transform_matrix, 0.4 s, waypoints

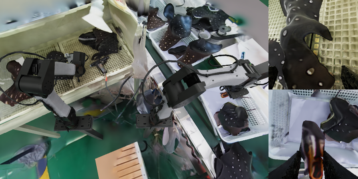R 94 -597 242, 11 -40 -91, -96 -27 0, 35. L 348 293 98, 47 63 -62, 52 -77 -38, 93. Camera -174 -110 880, 42 -1 -91, -4 -100 0
right matrix: 0.246 -0.963 0.110 0.094 -0.878 -0.269 -0.396 -0.597 0.411 0.001 -0.912 0.242; gripper: 0.035
left matrix: 0.717 0.519 0.465 0.348 0.147 -0.765 0.627 0.293 0.681 -0.381 -0.625 0.098; gripper: 0.093

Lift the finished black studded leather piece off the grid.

right matrix: 0.246 -0.963 0.110 0.094 -0.878 -0.269 -0.397 -0.597 0.412 0.001 -0.911 0.242; gripper: 0.000
left matrix: 0.725 0.506 0.467 0.349 0.136 -0.770 0.623 0.297 0.675 -0.388 -0.627 0.087; gripper: 0.094
